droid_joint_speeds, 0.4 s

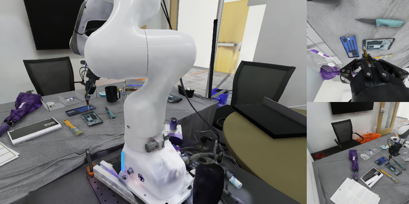R joints -26 29 19 -116 20 140 -111, 590 -17 104, 2 37 -93, -99 10 2, 18. Camera -315 224 433, 72 -58 -38, -63 -78 0

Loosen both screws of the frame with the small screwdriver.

[0.00, 0.02, 0.00, -0.01, 0.00, 0.03, -0.01, 1.00]
